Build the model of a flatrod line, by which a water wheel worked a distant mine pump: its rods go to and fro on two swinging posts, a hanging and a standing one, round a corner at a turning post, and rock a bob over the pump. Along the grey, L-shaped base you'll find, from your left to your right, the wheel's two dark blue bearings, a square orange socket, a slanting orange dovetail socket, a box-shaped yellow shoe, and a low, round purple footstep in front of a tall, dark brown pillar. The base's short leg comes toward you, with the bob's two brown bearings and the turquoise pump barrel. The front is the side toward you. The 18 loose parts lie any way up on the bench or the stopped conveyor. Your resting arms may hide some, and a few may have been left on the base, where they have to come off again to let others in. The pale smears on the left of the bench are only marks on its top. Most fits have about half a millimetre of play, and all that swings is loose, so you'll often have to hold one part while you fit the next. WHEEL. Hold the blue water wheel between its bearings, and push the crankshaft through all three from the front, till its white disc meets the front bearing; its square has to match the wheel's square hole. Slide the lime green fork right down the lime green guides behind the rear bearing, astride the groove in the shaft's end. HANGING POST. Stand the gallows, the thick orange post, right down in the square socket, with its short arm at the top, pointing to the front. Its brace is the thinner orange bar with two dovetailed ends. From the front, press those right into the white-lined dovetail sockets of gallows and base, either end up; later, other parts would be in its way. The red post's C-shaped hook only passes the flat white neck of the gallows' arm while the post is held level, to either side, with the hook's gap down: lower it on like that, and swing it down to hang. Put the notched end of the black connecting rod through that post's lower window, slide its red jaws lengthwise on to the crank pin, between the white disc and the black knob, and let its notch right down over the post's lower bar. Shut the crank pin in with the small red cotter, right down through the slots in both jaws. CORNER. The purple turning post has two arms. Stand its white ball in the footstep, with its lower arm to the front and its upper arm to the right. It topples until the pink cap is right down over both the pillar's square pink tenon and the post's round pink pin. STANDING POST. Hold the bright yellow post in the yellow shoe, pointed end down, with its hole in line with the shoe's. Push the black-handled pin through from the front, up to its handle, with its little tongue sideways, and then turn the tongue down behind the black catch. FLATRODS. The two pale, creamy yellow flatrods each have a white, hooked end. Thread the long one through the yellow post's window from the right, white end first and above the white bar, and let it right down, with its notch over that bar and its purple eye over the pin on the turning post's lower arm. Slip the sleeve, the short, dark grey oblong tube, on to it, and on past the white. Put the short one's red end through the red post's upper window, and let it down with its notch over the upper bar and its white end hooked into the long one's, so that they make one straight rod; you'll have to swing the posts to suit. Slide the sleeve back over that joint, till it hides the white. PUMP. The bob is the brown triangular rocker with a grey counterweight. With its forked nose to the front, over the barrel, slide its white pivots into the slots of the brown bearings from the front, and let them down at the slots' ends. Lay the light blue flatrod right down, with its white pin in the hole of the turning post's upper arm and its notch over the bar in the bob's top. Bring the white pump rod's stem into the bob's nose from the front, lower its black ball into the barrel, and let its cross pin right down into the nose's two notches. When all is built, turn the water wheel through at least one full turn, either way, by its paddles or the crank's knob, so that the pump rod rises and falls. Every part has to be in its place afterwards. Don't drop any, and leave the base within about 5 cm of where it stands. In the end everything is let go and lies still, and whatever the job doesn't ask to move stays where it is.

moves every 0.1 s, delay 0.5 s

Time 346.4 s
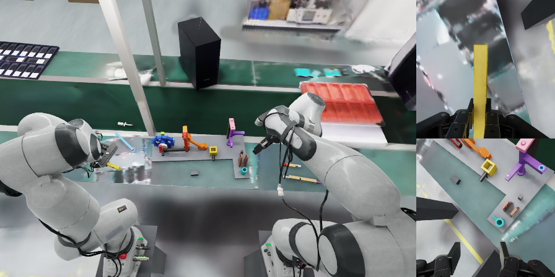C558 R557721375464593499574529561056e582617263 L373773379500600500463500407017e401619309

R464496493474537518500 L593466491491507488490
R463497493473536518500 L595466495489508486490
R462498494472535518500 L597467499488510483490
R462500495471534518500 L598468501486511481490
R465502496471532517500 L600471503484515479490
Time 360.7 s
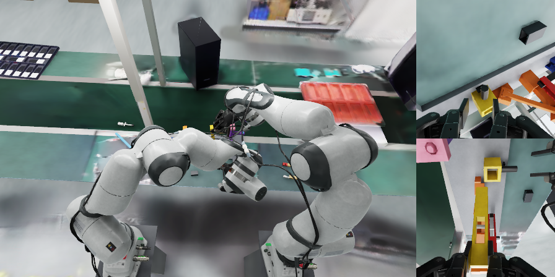C558 R507738412439579497504500400023e579624317 L518778387457559568416446494036e464651331

R501499498 L500497501
R500499498 L496502506
R500499498 L493507511
R500499498 L487516520
R501499498 L484523525
R501499498 L485526524
R501500498 L488527520
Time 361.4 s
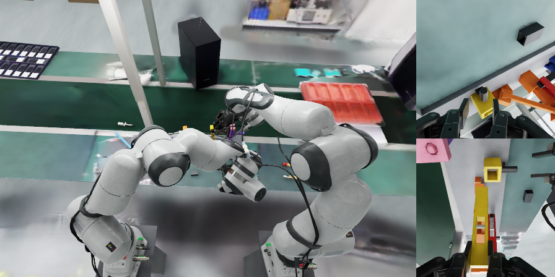C558 R507738412439579497504500400023e579624317 L517778386457559568417445495036e463651331

R501500498 L494523511
L499519504
L503515500
L505513500
L505513500
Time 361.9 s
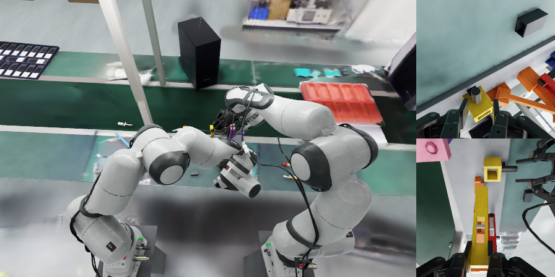C558 R507738412439579497504500400023e579624317 L512780394456557570418443495036e463652332

L504512500
L503509501
L502506502
L502503502501499499464
L502500501501499500464
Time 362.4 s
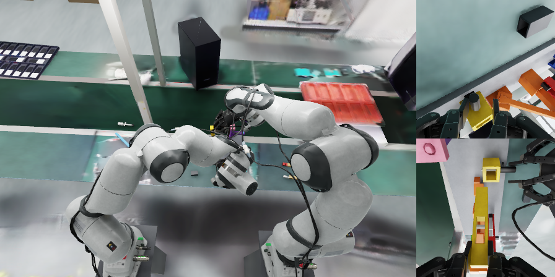C558 R507738411439579497504500400023e579624316 L510783395457558569418443496036e462653334

L501499499501500500464
L500498498500500500479
L501498498500500500485
L501498498500500500485
L500498498500500500485
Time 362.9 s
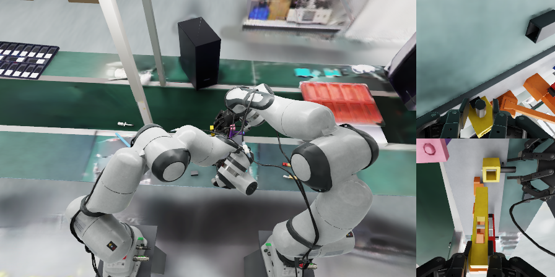C558 R507738411439579497504500400023e579624316 L511786396457559568417445495028e463655335

L500498498
L500498498
L500498498
L500498498
L500498499
L500498499
L500498499
L500498499
L500498499
L500498499
L500498499
L500498499
L500498499
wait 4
L500499499501500496490
L500499499501500491490
L500499499501501483490
L501499499501502477490
L501499499500502473490
L501499499500502471490
L501499499500502471490
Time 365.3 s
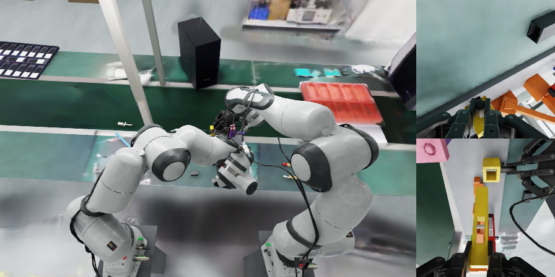C558 R507738411439579497505500400023e579624316 L511786396457559568416446494015e462655335

L501499499501502472490
L501499500501502472490
L501499500501502473490
L501499500500502473490
L501498500500502473490
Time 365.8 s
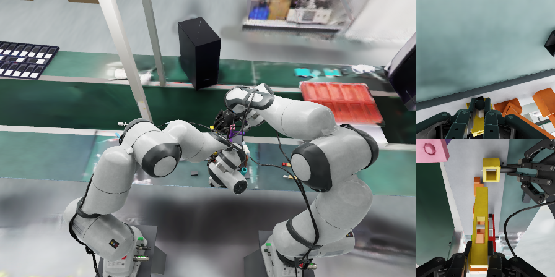C558 R507738411439579497505500400023e579624316 L511786396475567570404472493015e455648335

L501498500500501472490
L501498500500501473490
L500498500500501473490
L500498500499501473490
L500498500499501478490
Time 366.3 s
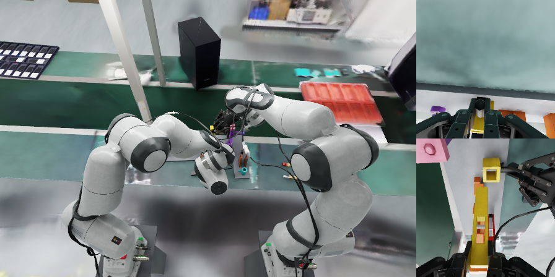C558 R507738411439579497505500400023e579624316 L512786396500569572401508493015e447642336

L500498500500501483490e493500504
L500499501500501490490e497500501
L500499501501501494490
L499500501501501497490
L499500501
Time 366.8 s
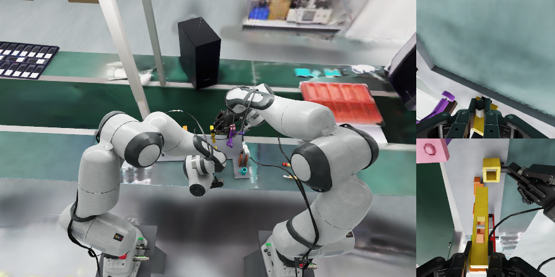C558 R507738411439579497505500400023e579624316 L512786396525564573410542494015e442641338

hold
hold
hold
hold
L500500497
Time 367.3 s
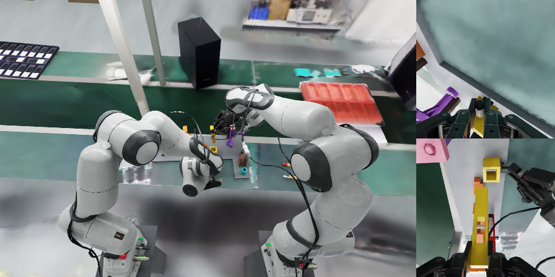C558 R507738411439579497505500400023e579624316 L512786395532561572415552494015e440641339

L500500494
L500500488
L500500483
L501500478
L501500472
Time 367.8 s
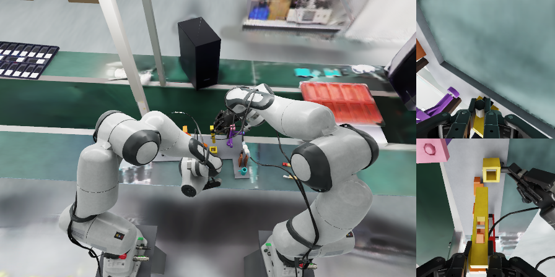C558 R507738411439579497505500400023e579624316 L512786395534560572415553495015e440641339

L501500467
L501501462
L501501456497501501490
L502501452497501501490
L502501449496501502490
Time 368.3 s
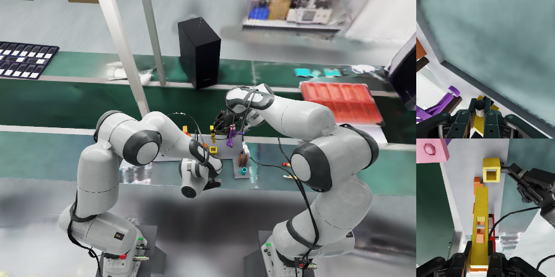C558 R507738411439579497505500400023e579624316 L512786395534559574416554496015e441641339

L503501447495502502490
L503501449495503502490
L504501451494503502490
L504501451494503502490
L504501452494504502490
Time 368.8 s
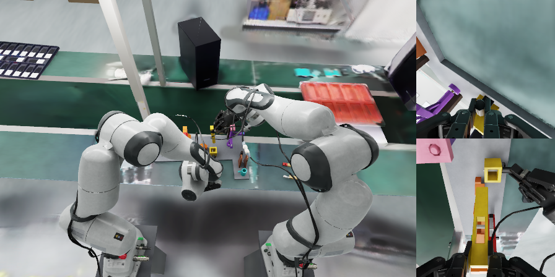C558 R507738411439579497505500400023e579624316 L512785394533556576416554496015e442641338

L504501452494504502490
L504501452494504502490
L504501452494504502490
L504501452494504502490
L504501452494504502490
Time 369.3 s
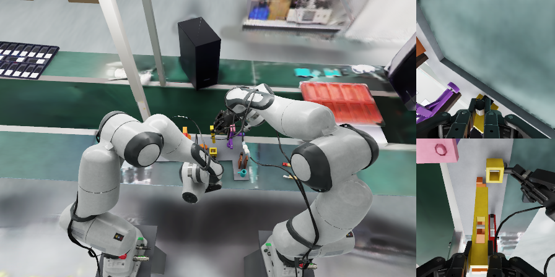C558 R507738411439579497505500400023e579624316 L512785393532556577416554495015e442641338

L504501452494504502490
L504501452494504502490
L504501452494504502490
L504501452494504502490
L500500500500500500490
hold
L500500505
L500500505
L500500505500500500514
L500500505500500500509
L500500505500500500509
L499500505
L498501505
L497501504
L497502503
L497502503
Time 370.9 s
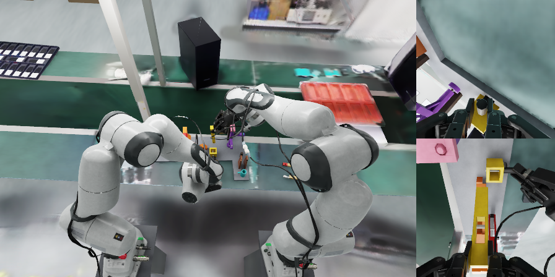C558 R507738411439579497504500400023e579624316 L512785393533555577416555496023e442641338

L498502501
L499502500
L499502499
L500502498
L500502499
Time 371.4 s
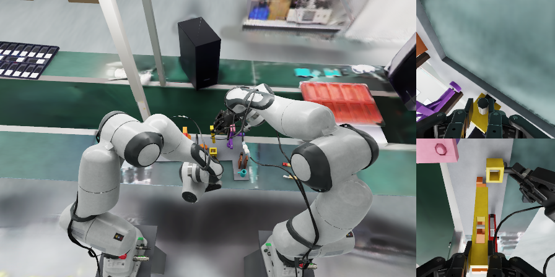C558 R507738411439579497504500400023e579624316 L512785394533555577417555496024e442641338

hold
L500501500499500501500
L500501501498501501500
hold
L499500503498502501500
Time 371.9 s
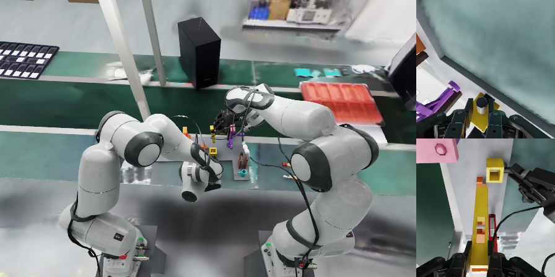C558 R507738411439579497504500400023e579624316 L512785395532555577416555496024e442641338

L499500503498503502500
L499499502498504502500
L499498503499505502500
L499497503499505501500
L499497502499505501500
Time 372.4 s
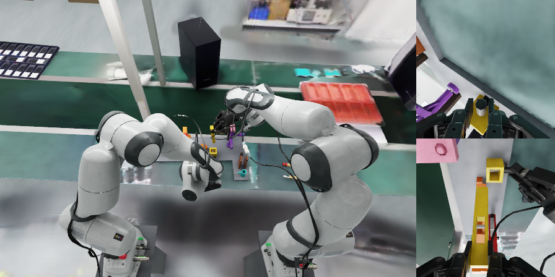C558 R507738411439579497504500400023e579624316 L512786394532557576416555495024e442641338

L499498502500504501500
L499498502500504501500
L499498502501504501500
L498498502
L499498501
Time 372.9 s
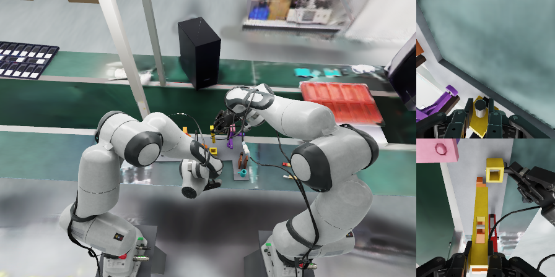C558 R507738411439579497505500400023e579624316 L512786395533560573416553495024e442641338

hold
L502499497
L502499497
L501499498
hold
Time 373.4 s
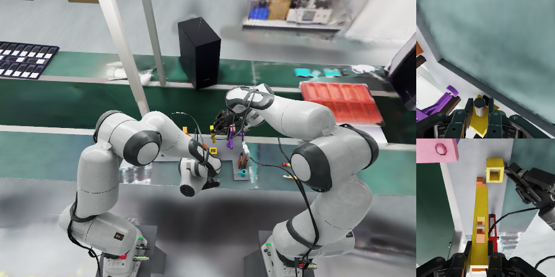C558 R507738411439579497505500400023e579624316 L511786396535560572415553497024e441641338

L498500500
L498500500
L497500499
L497500497500499501500
L498500496500499502500
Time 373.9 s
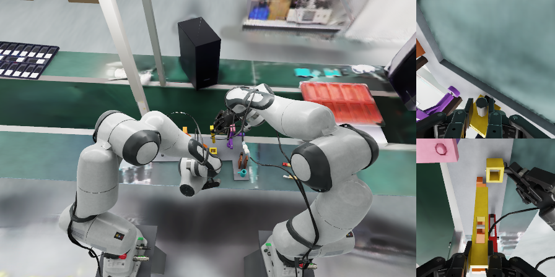C558 R507738411439579497505500400023e579624316 L512786395535560572415553498024e440641339

L498500495500499503500
L498499496
L497499497
L497500498
L497500498499497501500
L497500498499497501500
L497500498499497501500
